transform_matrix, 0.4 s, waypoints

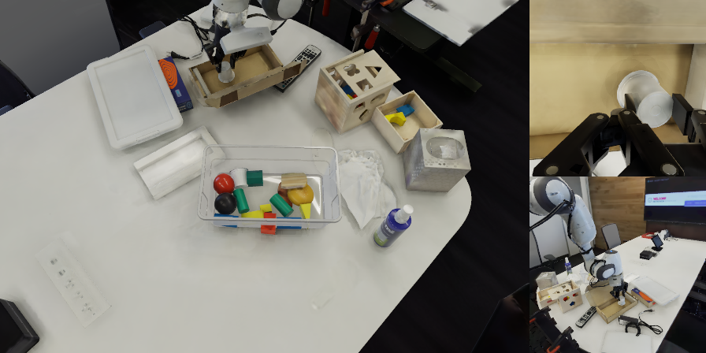R 601 -86 70, 14 -5 -99, 96 -23 15, 40. Camera 1058 588 941, -31 -34 -89, -74 67 0
matrix: 0.239 0.961 0.141 0.601 0.971 -0.234 -0.048 -0.086 -0.013 0.149 -0.989 0.070; gripper: 0.040

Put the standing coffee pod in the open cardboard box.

matrix: 0.236 0.948 0.212 0.623 0.972 -0.234 -0.037 -0.084 0.015 0.214 -0.977 0.050; gripper: 0.000
